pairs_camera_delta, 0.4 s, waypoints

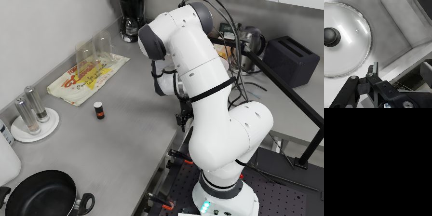R 141 106 1276, 14 93 34, -85 29 -43, 68. Camera 984, 0 -71 -71

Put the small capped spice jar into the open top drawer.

position x=-102 y=-23 z=-43 rotation rx=-0.1 ry=+15.1 rz=+9.6 grip=+1
